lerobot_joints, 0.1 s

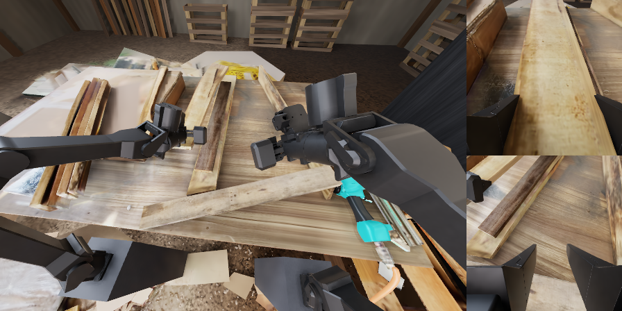R joints 20 69 66 -43 -4 -4, 316 -181 229, 63 31 -72, 44 -90 0, 35. L joints -30 101 63 1 -23 -17, 452 128 126, 83 -3 -56, -3 -100 1, 69. Camera 49 -88 536, 58 5 -81, 9 -100 0
{"right_j1.pos": 19.8, "right_j2.pos": 69.3, "right_j3.pos": 66.0, "right_j4.pos": -42.5, "right_j5.pos": -4.3, "right_j6.pos": -4.3, "right_grip.pos": 41, "left_j1.pos": -29.9, "left_j2.pos": 101.4, "left_j3.pos": 63.1, "left_j4.pos": 1.2, "left_j5.pos": -22.8, "left_j6.pos": -16.6, "left_grip.pos": 80}

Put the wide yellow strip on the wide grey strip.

{"right_j1.pos": 19.8, "right_j2.pos": 69.3, "right_j3.pos": 66.0, "right_j4.pos": -42.5, "right_j5.pos": -4.3, "right_j6.pos": -4.3, "right_grip.pos": 41, "left_j1.pos": -32.5, "left_j2.pos": 109.4, "left_j3.pos": 68.8, "left_j4.pos": 3.7, "left_j5.pos": -22.8, "left_j6.pos": -16.5, "left_grip.pos": 34}
